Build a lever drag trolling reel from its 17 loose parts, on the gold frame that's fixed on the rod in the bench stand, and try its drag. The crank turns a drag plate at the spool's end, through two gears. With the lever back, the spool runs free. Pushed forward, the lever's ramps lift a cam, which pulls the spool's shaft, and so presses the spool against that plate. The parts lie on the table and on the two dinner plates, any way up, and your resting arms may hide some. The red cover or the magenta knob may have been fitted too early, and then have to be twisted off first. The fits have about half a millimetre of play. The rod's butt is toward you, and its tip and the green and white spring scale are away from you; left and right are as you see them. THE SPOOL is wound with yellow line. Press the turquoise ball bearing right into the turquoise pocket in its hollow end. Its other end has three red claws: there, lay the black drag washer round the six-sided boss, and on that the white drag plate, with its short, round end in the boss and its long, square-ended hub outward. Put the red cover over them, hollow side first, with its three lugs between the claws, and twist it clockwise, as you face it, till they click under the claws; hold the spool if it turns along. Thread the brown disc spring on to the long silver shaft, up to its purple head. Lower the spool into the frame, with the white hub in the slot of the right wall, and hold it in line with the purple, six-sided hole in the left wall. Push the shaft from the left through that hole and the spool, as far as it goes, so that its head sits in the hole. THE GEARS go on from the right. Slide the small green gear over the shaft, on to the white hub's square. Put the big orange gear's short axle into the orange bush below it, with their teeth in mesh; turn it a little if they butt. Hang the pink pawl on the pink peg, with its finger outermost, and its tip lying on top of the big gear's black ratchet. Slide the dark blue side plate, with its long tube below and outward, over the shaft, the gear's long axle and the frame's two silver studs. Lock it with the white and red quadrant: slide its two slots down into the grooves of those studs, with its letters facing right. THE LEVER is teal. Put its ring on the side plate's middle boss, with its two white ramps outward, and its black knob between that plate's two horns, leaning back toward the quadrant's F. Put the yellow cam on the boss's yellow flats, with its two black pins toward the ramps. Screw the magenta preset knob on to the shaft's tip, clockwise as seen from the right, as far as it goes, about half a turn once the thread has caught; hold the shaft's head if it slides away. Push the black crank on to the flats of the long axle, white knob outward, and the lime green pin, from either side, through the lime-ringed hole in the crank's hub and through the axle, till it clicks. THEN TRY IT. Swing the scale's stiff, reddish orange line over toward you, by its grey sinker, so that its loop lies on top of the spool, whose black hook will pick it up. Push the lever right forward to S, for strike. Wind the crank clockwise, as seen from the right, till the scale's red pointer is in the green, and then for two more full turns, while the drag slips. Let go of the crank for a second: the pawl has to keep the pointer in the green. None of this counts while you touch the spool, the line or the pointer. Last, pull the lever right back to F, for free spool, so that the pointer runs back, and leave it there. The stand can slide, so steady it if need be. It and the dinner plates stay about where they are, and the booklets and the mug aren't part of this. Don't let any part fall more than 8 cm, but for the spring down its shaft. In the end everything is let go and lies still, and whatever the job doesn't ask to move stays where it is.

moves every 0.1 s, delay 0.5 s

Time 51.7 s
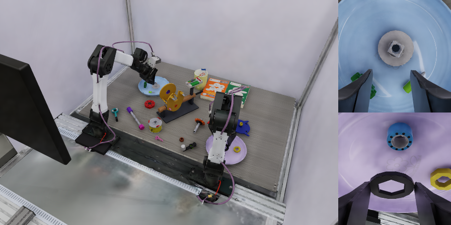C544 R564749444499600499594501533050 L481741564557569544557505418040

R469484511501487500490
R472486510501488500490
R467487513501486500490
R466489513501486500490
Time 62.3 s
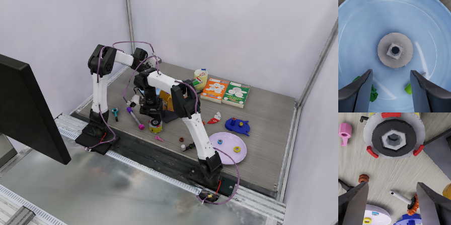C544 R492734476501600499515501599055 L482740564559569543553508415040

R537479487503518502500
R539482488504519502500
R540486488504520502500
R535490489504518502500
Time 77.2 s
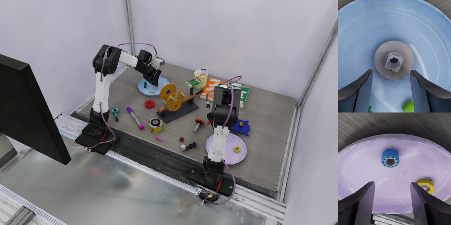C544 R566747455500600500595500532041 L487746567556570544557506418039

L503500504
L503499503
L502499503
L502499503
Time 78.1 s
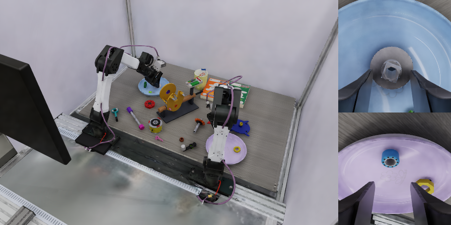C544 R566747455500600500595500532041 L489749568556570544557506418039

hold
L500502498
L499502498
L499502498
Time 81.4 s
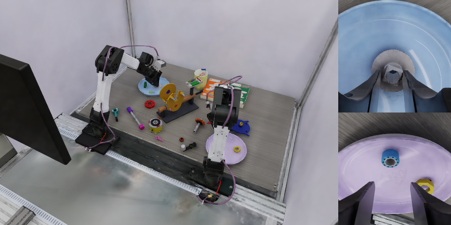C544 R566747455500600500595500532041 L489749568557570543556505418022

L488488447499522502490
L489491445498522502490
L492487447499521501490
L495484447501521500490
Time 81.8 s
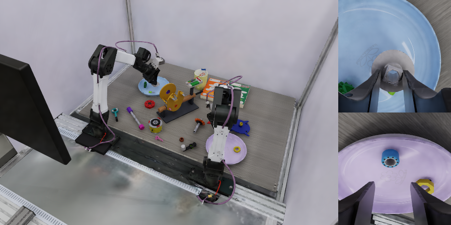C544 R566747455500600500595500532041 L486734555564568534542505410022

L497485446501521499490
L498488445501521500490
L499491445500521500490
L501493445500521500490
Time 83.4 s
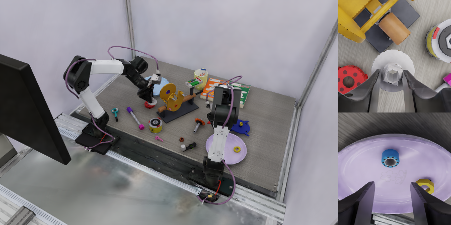C544 R566747455500600500595500532041 L483728496571569486475506403022

L504507484500504498490
L503508488500503499490
L503506491
L504505493501502498490
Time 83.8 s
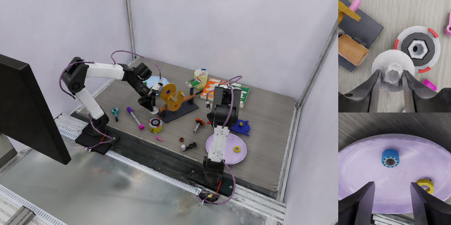C544 R566747455500600500595500532041 L484730482567570475460505408022

L503506494
L502506495501501499490
L502506495501501500490
L502505496
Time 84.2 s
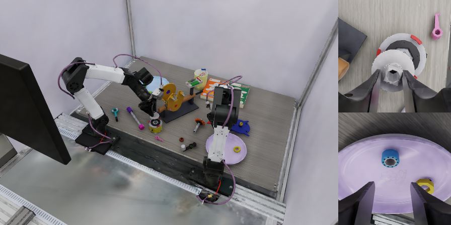C544 R566747455500600500595500532041 L485733477566570471456504410022

L501504498
L500504500
L500502502
L500502502
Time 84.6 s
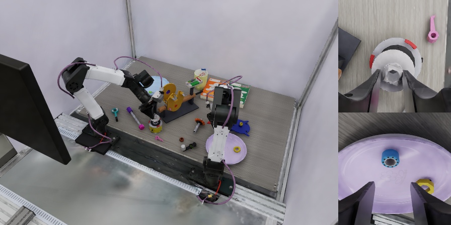C544 R566747455500600500595500532041 L485735475566569469454504411022

L500502502
L500502502
L499502501
L499502501
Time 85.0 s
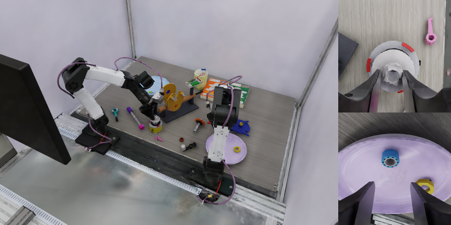C544 R566747455500600500595500532041 L486735474566569469453505412022

L499502500
hold
hold
hold
hold
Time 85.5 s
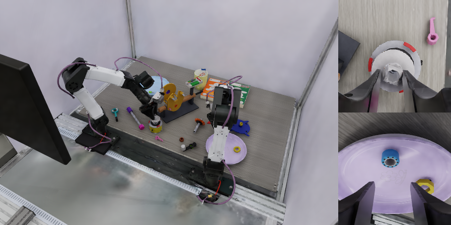C544 R566747455500600500595500532041 L486735474566569470454505411022

L501502498499500499490
L501503497
L501503497
L502500498
L502498500
L501498500
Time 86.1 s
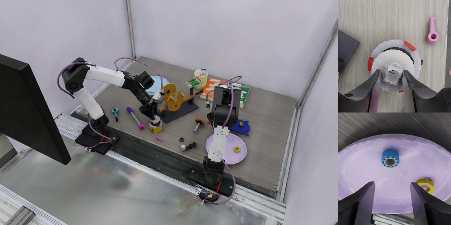C544 R566747455500600500595500532041 L485736474566569470454505411022

hold
hold
hold
hold
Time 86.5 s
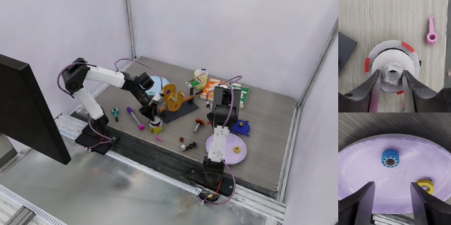C544 R566747455500600500595500532041 L485737474566569470454505411022

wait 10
L501500499
L501500500500500498490
L501502500
L501504501
L500506499
L499506499
L499506499
L499505500
L499503500
L499503499
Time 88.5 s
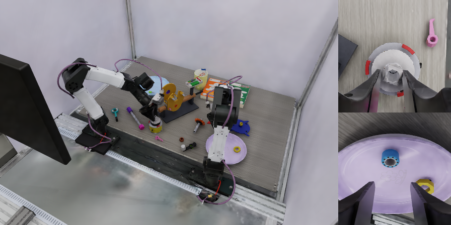C544 R566747455500600500595500532041 L486737474567568470454506411022

L498504499
L498504499
L498504500
L498503499
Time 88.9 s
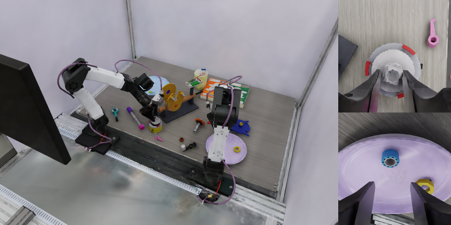C544 R566747455500600500595500532041 L486737474567567470454506412022

L498503499
L498503499
L498503500
L498503500
L498503500
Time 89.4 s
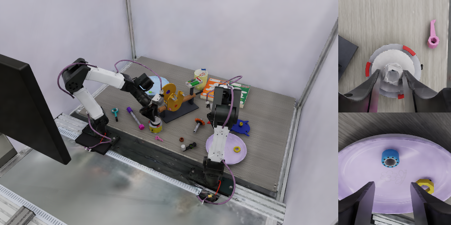C544 R566747455500600500595500532041 L486738473568567470454507412022

L498503500
L498503500
L498503500
L498503500
L498503500
L498503500
L498498499
L498494499
L498494499
L498495500
L498495500
L498494500
L498495500
L498495500
L498494500
L499494501
L501495501
L503494503
L505494503
L506494504502500498490
L506494503502500497490
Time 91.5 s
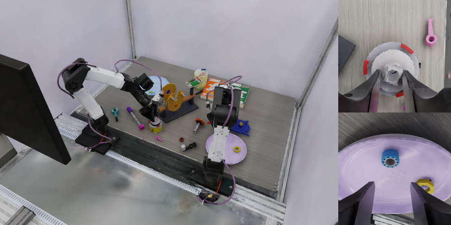C544 R566747455500600500595500532041 L485738473566568469454504411022

L506495504502500497490
L505497503502500497490
L504498503
L504498502
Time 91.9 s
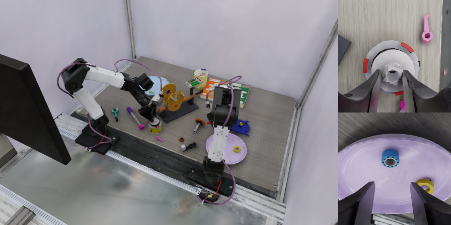C544 R566747455500600500595500532041 L484737472565569468454503411022

L504498502
L503499501
hold
hold
hold
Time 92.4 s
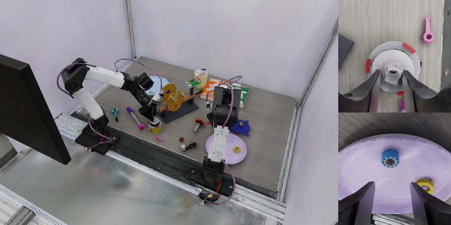C544 R566747455500600500595500532041 L485737473566569469454504411022

L499501500
L498502499
L498502499
L499503499
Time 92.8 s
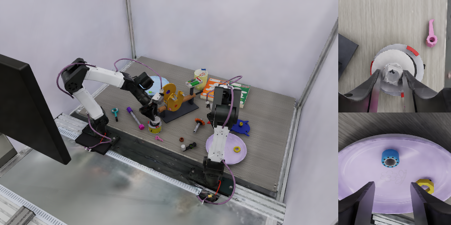C544 R566747455500600500595500532041 L486736474567568470454506411022

L499504499
L499505500
L498507499
L498509499
L497511498
L496511498
L495512498498500503490
L494511498498500503490
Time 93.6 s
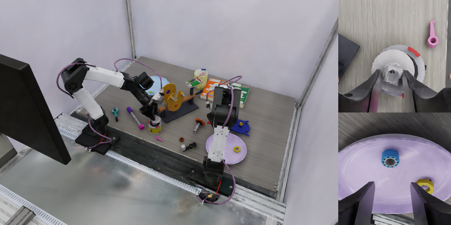C544 R566747455500600500595500532041 L486736474568567470454507411022

L494511497498500503490
L494511496498500503490
L494511496498500503490
L495510497498500503490
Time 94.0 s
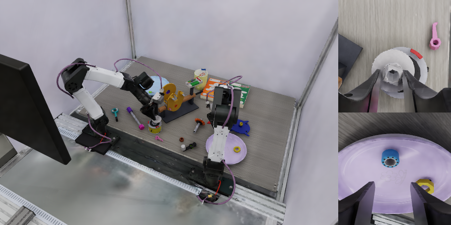C544 R566747455500600500595500532041 L487736474569566471454508411022

L497507498
L498504499
L498500498
L498496498
L498496498
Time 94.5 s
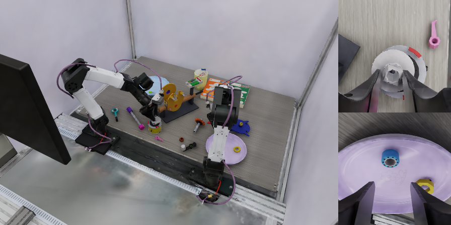C544 R566747455500600500595500532041 L486737474568567470454507411022

L498496498
L498496499
L498496499
L498496499
L498496498
L498496498
L499495499
L501495501
L503495502
L505495502
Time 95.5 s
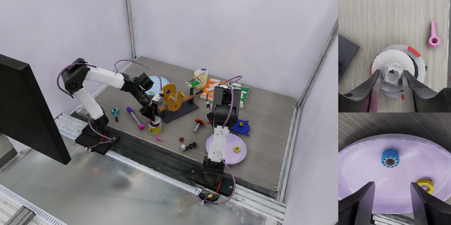C544 R566747455500600500595500532041 L486737473567568470454506411022

L505495502
L504497501
L503497502
L503497501
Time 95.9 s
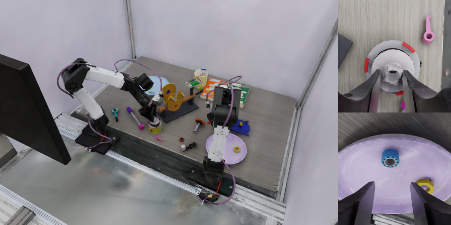C544 R566747455500600500595500532041 L484737473565569469454504411022

L503498501
L503498501
L502498501
hold
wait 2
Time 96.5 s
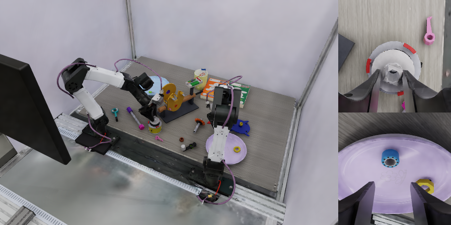C544 R566747455500600500595500532041 L485737473566569469454504411022

hold
hold
hold
L498502498
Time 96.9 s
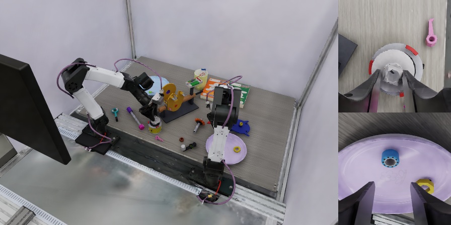C544 R566747455500600500595500532041 L486736473567568470454506411022

L498503496
L497505496
L497507497
L496510497
L494513496
L493514496499500503490
L493514496499500503490
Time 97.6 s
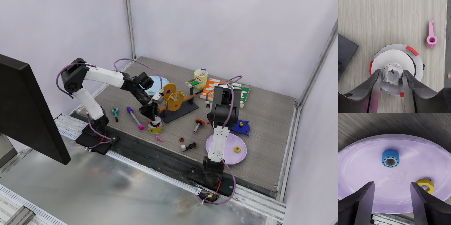C544 R566747455500600500595500532041 L486735474568567470455506411022

L493513496499500503490
L493512496499500503490
L492512496499500504490
L492512496499500504490
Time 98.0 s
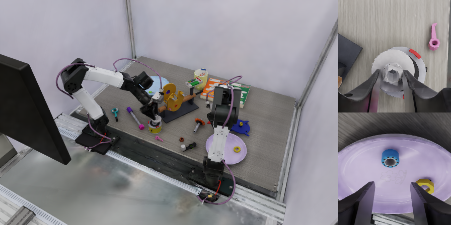C544 R566747455500600500595500532041 L487735474569566471455508411022

L493511496499500504490
L495508498
L497505500
L498503501
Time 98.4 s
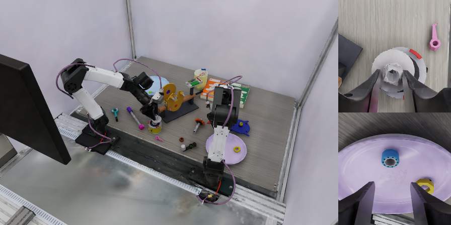C544 R566747455500600500595500532041 L487736474569566471455508411022

L498503501
L498503501
L498503501
L498503500
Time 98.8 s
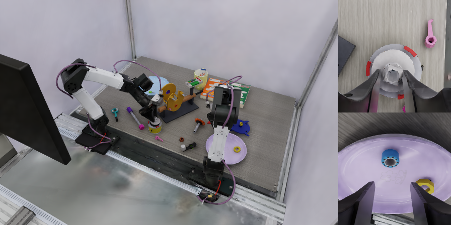C544 R566747455500600500595500532041 L486737473568567470454506411022

L498503501
L498503500
L498503500
L498503501
L498503501
L498503500
L498498500
L498494500
L498494501
L498494500
L498495500
L499494500
L498494500
L498495500
L499495500
L502493500
L506490501500501496490
L508489501500501495490
L508490501500501495490
L507492500500502495490
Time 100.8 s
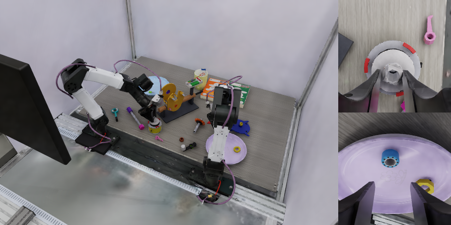C544 R566747455500600500595500532041 L483739473565570471455504411022

L506493500500502495490
L506495499500502496490
L505496499500502496490
L504498500
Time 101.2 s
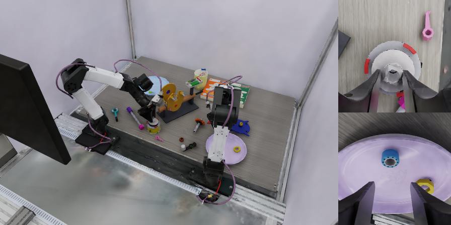C544 R566747455500600500595500532041 L483738473564571471455504411022

L503499500
hold
hold
L499502500
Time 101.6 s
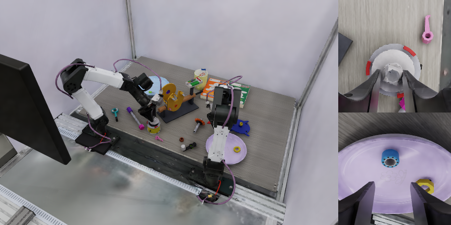C544 R566747455500600500595500532041 L484737472566569470455504411022

L498502500
L498502500
L498502500
L498502500
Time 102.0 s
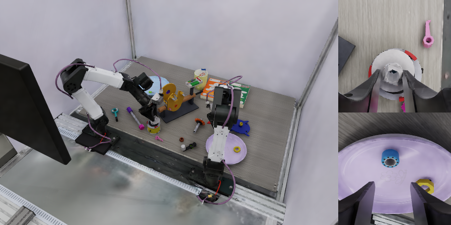C544 R566747455500600500595500532041 L486736472567567469454505411022

L498502500
L497503500
L496504501
L496506501
L496508501
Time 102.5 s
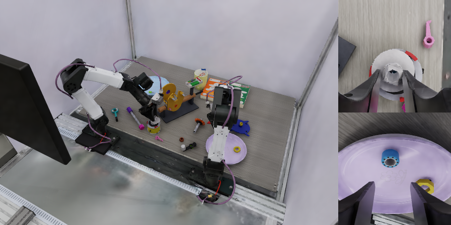C544 R566747455500600500595500532041 L486736472567567469454506412022

L496509500
L496511499
L495511499
L495510499
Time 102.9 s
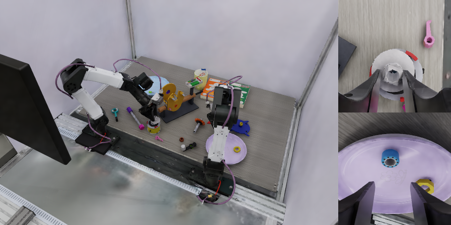C544 R566747455500600500595500532041 L486736473568567469454507412022

L495509499
L495509499499500503490
L495509499499500503490
L496508499499500503490
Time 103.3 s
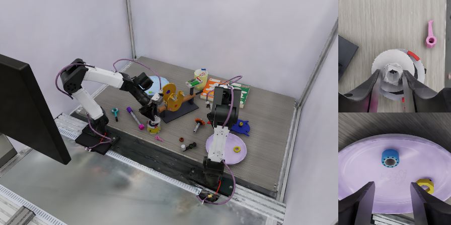C544 R566747455500600500595500532041 L486736473568567470454507412022

L496507499
L497505499
L497505499
L497505499
L497505499
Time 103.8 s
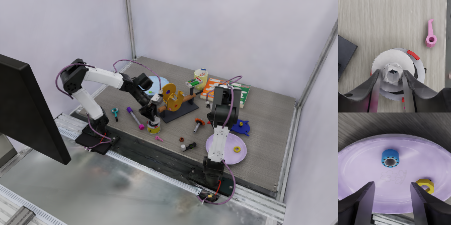C544 R566747455500600500595500532041 L485737473567567470453507412022

L497500499
L497496499
L497496499
L497496499
L497496499
L497496499
L497496499
L499496500
L502495501
L503495502
L505495503502499497490
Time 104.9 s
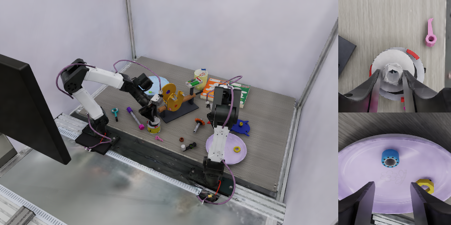C544 R566747455500600500595500532041 L485737473567567469453506412022

L505495504502499497490
L505495504502499497490
L505495503501499497490
L505495503501499497490
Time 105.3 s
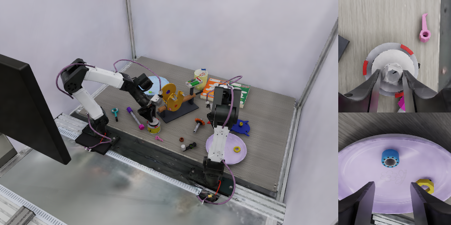C544 R566747455500600500595500532041 L483737472565569468453503412022

L505496502
L505497502
L504498501
L502499501
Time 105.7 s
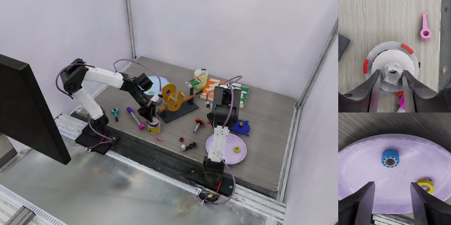C544 R566747455500600500595500532041 L483737472565569469453504412022

hold
hold
hold
L497501498
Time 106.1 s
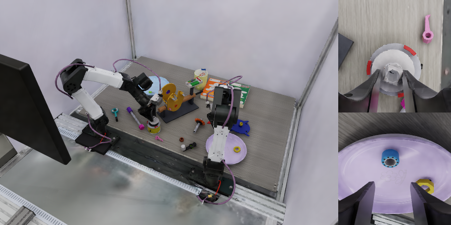C544 R566747455500600500595500532041 L484736473566568470454506412022

L495502497
L495504497
L494507497
L494511497
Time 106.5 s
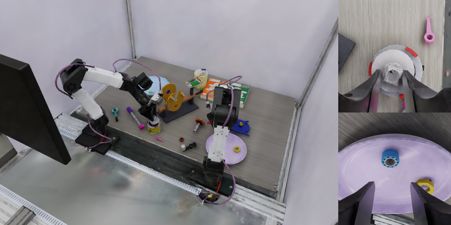C544 R566747455500600500595500532041 L485736473567568470454506411022

L493514497
L492514496499500503490
L491515496498500504490
L491515495498501504490
L490515496498500504490
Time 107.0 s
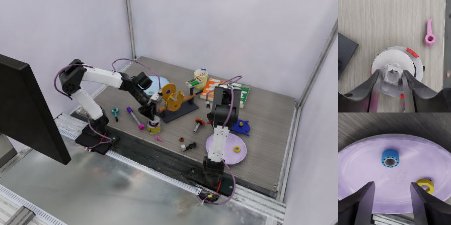C544 R566747455500600500595500532041 L485735473569567471454508411022

L491515495498501504490
L490515495498501504490
L491513495498501504490
L494508497499501503490
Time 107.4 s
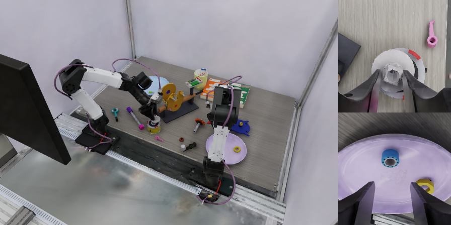C544 R566747455500600500595500532041 L486735473569566471454509411022

L497504498
L498503499
L498503499
L498503499
L498503499
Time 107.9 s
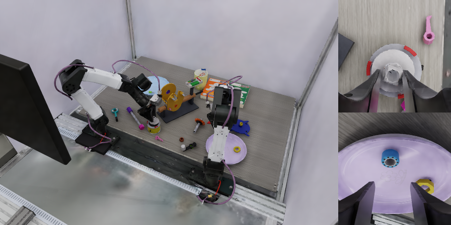C544 R566747455500600500595500532041 L484738473568567470454506411022

L498499499
L498494499
L498495499
L498495499
L498495499
L498495499
L498495499
L500494499
L503493501
L504493502
L505494502501500497490
L504496502501500497490
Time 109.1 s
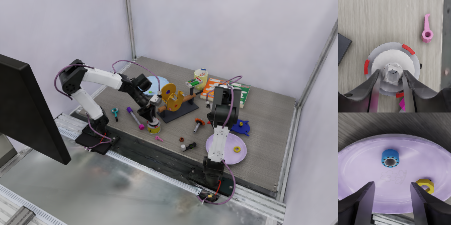C544 R566747455500600500595500532041 L483738472566569469454505412022

L504496502
L504497501
L504497501
L504497502
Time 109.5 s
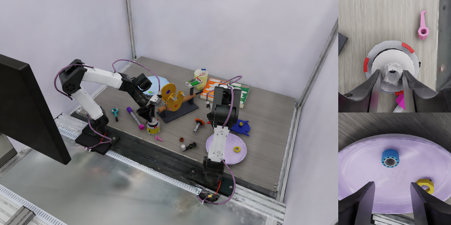C544 R566747455500600500595500532041 L482737472565569469454504412022

L503497501
L502498500
hold
hold
hold
